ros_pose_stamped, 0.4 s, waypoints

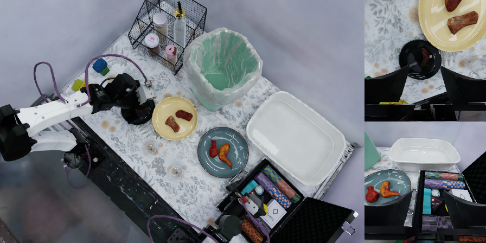R 327 -319 89, 98 -8 -16, -7 -99 11, 91. L 277 232 75, 44 -24 -87, -49 -87 0, 89. Camera 188 -95 963, 18 16 -97, 66 -75 0
right_pose: {position: {x: 0.3268, y: -0.3193, z: 0.0889}, orientation: {x: 0.761, y: 0.009, z: 0.646, w: 0.062}}
right_gripper: {position: 0.0914}
left_pose: {position: {x: 0.2774, y: 0.2322, z: 0.0751}, orientation: {x: 0.934, y: -0.245, z: 0.250, w: 0.065}}
left_gripper: {position: 0.0890}

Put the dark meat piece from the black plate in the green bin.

right_pose: {position: {x: 0.3270, y: -0.3192, z: 0.0892}, orientation: {x: 0.760, y: 0.009, z: 0.647, w: 0.062}}
left_pose: {position: {x: 0.2769, y: 0.2315, z: 0.0730}, orientation: {x: 0.935, y: -0.246, z: 0.248, w: 0.065}}
left_gripper: {position: 0.0869}
